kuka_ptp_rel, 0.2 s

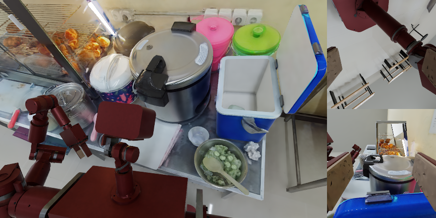R joints 48 29 41 -45 150 102 -55, 630 -477 569, 23 97 -3, 97 -23 0, 56. L joints -2 59 -66 -100 -122 126 -68, 389 345 128, -61 -47 -64, 1 -81 59, 74. Base. Head -10 66. Camera 228 -160 841, 50 20 -84, 15 -98 -15

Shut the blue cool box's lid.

R: PTP_REL {A1 -5.16, A2 0.37, A3 5.57, A4 2.70, A5 0.64, A6 3.62, A7 -0.62}
R: GRIP(56.0)
